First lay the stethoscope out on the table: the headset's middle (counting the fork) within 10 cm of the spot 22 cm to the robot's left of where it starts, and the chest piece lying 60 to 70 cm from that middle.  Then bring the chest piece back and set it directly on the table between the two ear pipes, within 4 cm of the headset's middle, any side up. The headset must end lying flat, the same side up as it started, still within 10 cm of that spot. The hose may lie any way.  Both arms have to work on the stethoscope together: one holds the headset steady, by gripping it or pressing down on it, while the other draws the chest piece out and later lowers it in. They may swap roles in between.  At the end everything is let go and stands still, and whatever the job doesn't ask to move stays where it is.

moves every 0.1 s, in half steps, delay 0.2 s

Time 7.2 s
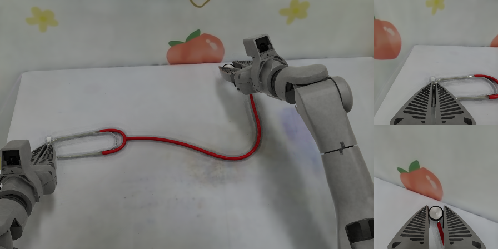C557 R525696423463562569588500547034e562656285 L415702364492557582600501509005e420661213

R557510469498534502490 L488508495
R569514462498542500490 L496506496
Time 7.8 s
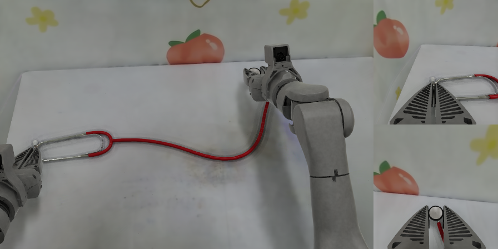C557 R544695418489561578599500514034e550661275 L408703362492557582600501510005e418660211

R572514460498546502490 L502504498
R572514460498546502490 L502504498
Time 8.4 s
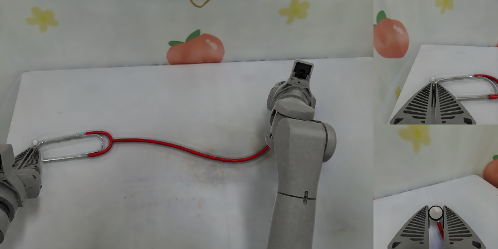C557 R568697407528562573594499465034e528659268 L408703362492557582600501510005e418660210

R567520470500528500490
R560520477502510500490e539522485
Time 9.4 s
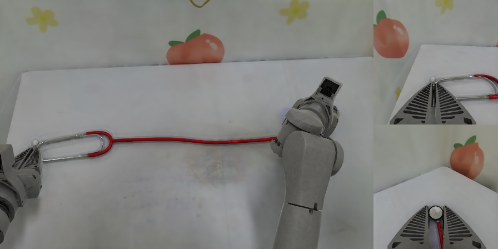C557 R588703399544562565582501443047e529660266 L408703362492557582600501510005e418660210

hold
hold
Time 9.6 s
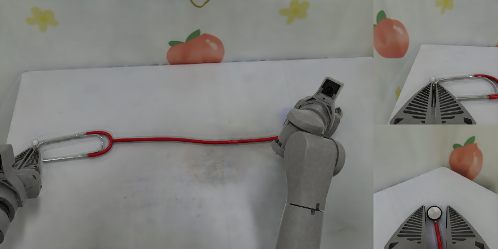C557 R588703399544562565582501443050e530660265 L408703362492557582600501510005e418660210

hold
R502498500
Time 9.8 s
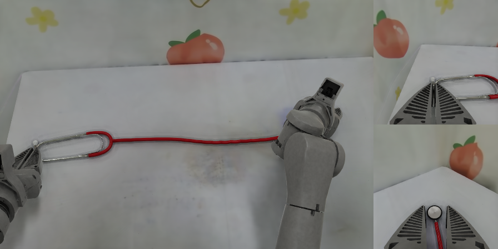C557 R588704398544562565582501443050e530660265 L408703362492557582600501510005e418660210

R502496502
R502496502
R500496502
R500496502
R500498502
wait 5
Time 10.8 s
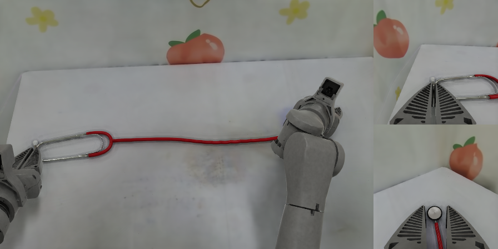C557 R588703399544562565582501443050e530660265 L408703362492557582600501510005e418660210

R500500500500500500460
R500500500500500500460
R500500500500500500466
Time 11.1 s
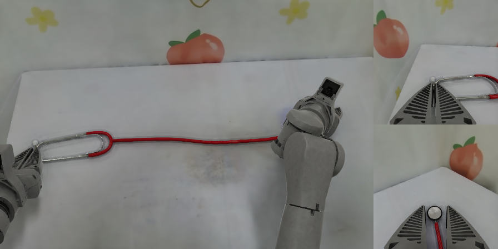C557 R588703399544562565582501443043e530660265 L408703362492557582600501510005e418660210

R500500500500500500466
R500500500500500500466
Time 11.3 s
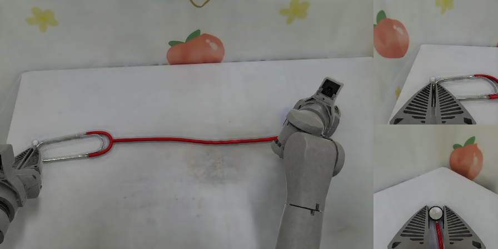C557 R588703399544562565582501443035e530660265 L408703362492557582600501510005e418660210

R490482499
R480464500
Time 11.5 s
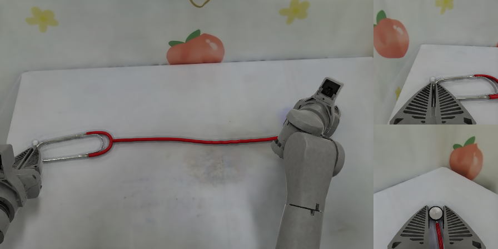C557 R588703399544562565582501443035e530660265 L408703362492557582600501510005e418660210

R441450505500484500490
R409446506500468500490
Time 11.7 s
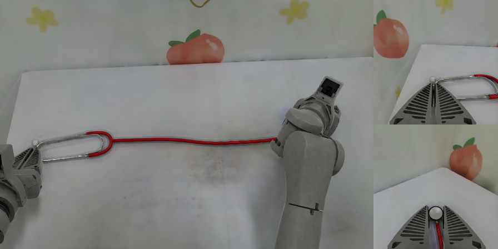C557 R587701398545562564582500443035e529660266 L408703362492557582600501510005e418660210

R383464508500458502490e536518479
R373484507500456500490e544520478
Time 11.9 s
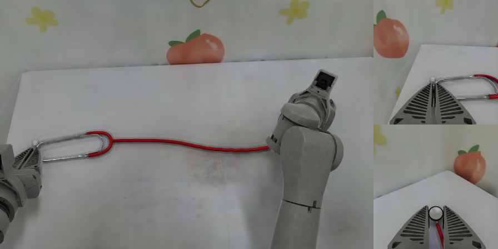C557 R580696399540562568586500449035e529660266 L408703362492557582600501510005e418660210

R375498502498456498490
R369504501498456500490
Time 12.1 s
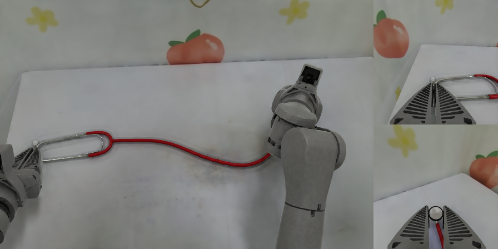C557 R567692401529562573593501463035e532661264 L408703362492557582600501510005e418660210

R368504495500456500490
R368504489500456500490
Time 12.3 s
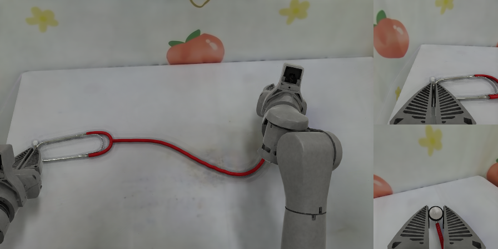C557 R550691401514562577598500482035e537663262 L408703362492557582600501510005e418660210

R371506483498456500490
R369504481498454500490e560506507
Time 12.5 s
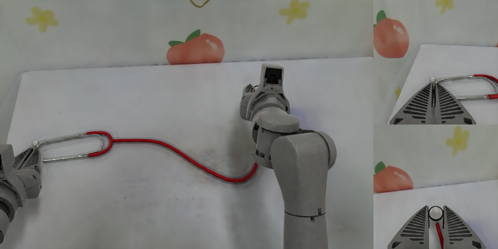C557 R536691401502562579600500498035e540664261 L408703362492557582600501510005e418660210

R369498479500454500490e563502515
R377498480502456498490
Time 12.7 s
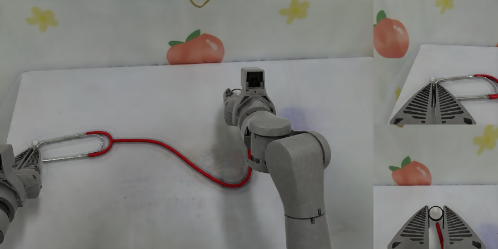C557 R522692398488563577599501514035e546665262 L408703362492557582600501510005e418660210

R373494477502458500490
R374492475502456500490
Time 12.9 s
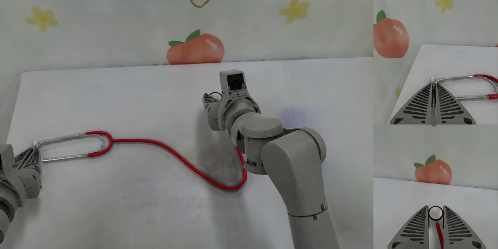C557 R512693396479563575597500526035e550665263 L408703362492557582600501510005e418660210

R372492473502456502490e550484546
R376492473502456502490
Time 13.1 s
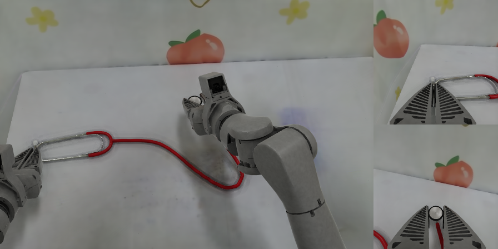C557 R499693393468563571591500541035e554664266 L408703362492557582600501510005e418660210

R380492474502458500490
R378492472502458500490
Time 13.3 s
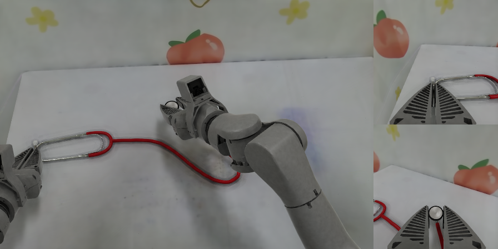C557 R485693389457563564583501555035e558663270 L408703362492557582600501510005e418660210

R376492467502456502490
R380490468504456502490
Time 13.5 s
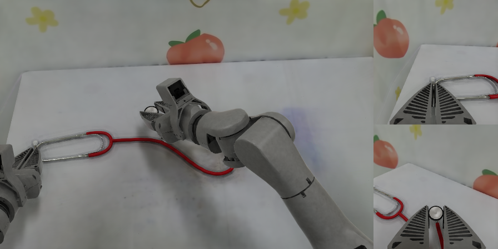C557 R472694384447563557574501568034e561661275 L408703362492557582600501510005e418660210

R382490468504458502490
R381490464504458502490
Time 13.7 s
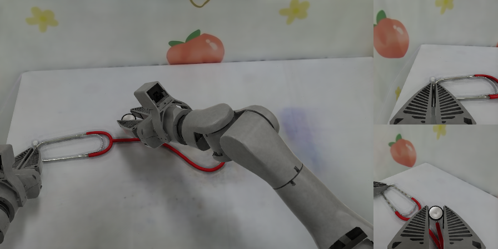C557 R456695378437563544558501581034e562657282 L408703362492557582600501510005e418660210

R387490464504472502490
R391490465504484502490
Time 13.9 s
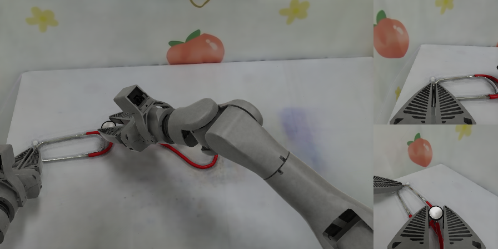C557 R445696372431564534545501589034e560654288 L408703362492557582600501510005e418660210

R411492464502492504490
R432492474
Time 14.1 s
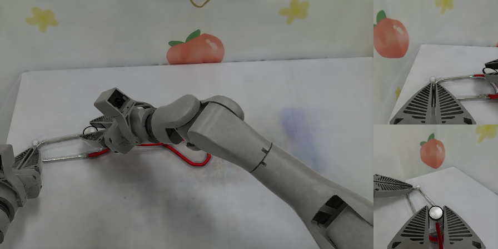C557 R437696370429563531541500591034e557653290 L408703362492557582600501510005e418660210

R463494487
R483496493
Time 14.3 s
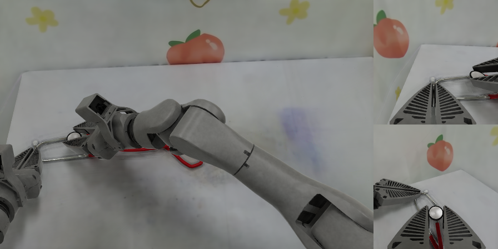C557 R430696367428563530539500592034e553653290 L408703362492557582600501510005e418660210

R496498498
R496498498
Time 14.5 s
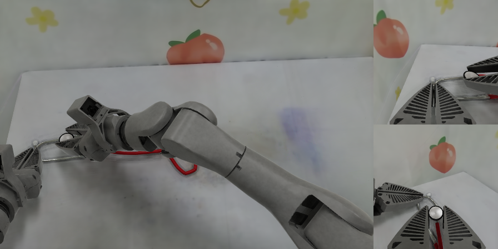C557 R427696366428562530539500592034e551653290 L408703362492557582600501510005e418660210

R496498498
R496498498
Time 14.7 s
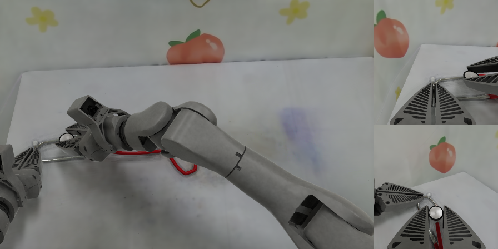C557 R426696366428562530539500592034e550653290 L408703362492557582600501510005e418660210

R496498498
hold
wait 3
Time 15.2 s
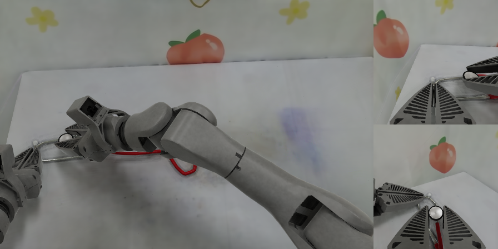C557 R426696366427562530539500592034e550654290 L408703362492557582600501510005e418660210

hold
R500520502
R500538502
R502544496
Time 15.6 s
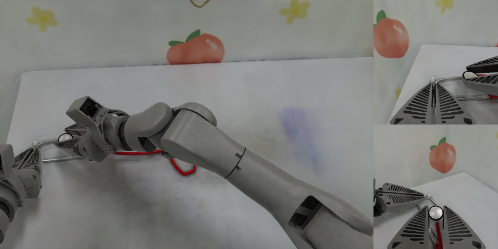C557 R426696366427561531539500592034e550654289 L408703362492557582600501510005e418660210

R502536498
R502524498
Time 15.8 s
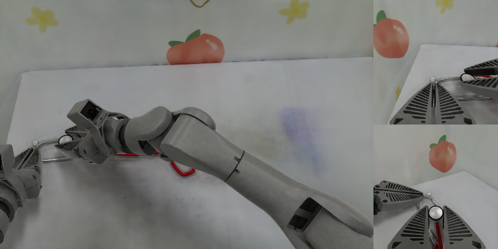C557 R426699366427561530539500592034e551654289 L408703362492557582600501510005e418660210

R502516498
R502510498500500498514
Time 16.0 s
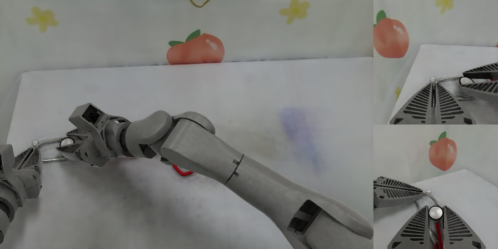C557 R426702366427561531539500592034e551655288 L408703362492557582600501510005e418660210

R502508496500500498510
R502506496498500498510
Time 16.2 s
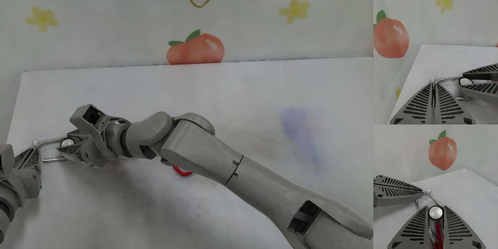C557 R426702366427561531539500592035e551655288 L408703362492557582600501510005e418660210

R504506498
R504506500
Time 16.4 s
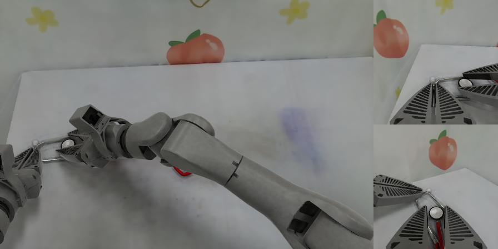C557 R426703366427561531539500592042e551655288 L408703362492557582600501510005e418660210

R504504500
R504504500
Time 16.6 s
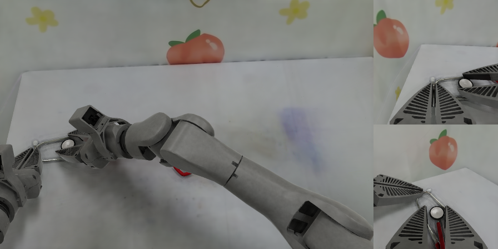C557 R426703366427562530539500592043e551655288 L408703362492557582600501510005e418660210

R504504500
hold
hold
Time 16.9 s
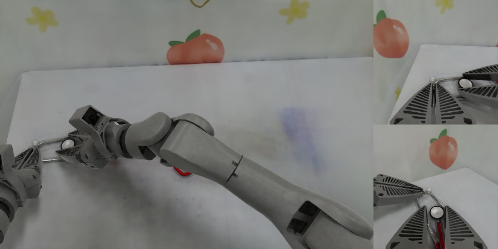C557 R426703365428562530539500592043e550655288 L408703362492557582600501510005e418660210

hold
R506484499502502502500 L500500498498498500514
R512468495502504504500 L500498498498498500508
R528448480503508508500 L500494500500500500518
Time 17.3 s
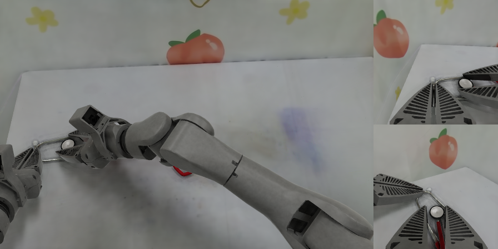C557 R427703366428562531539500592043e551655288 L408703362492557582600500510006e418660210

R545442466503512508500 L500488502502500500511
R567444447505514510526 L498468496502500500508
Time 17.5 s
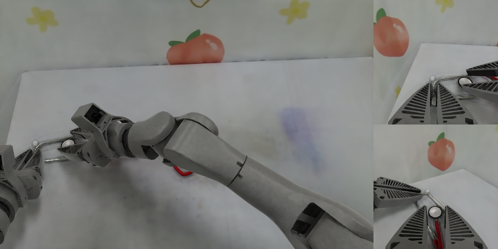C557 R428699366428561533541500591043e553656286 L409703362492558581600500510015e418660211

R580446436505516512526 L499450488504500500500
R580460434503514510515 L503430462506500502500
